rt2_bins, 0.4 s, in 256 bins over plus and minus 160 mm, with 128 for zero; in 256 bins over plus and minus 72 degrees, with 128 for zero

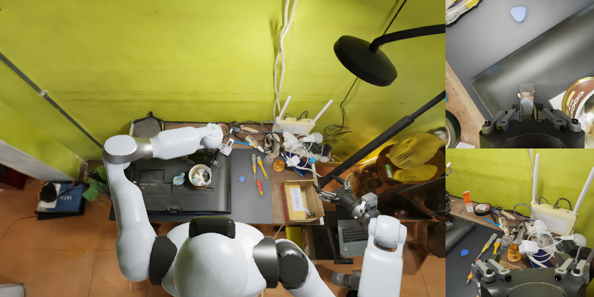R 301 -435 277, 75 33 -58, 41 -91 2, 90. L 462 24 63, 1 0 -100, -87 50 -1, 21. Camera 8 -16 1235, 41 -1 -91, 1 -100 1

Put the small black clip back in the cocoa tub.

0 128 128 128 128 128 128 0 128 128 138 128 128 128 213
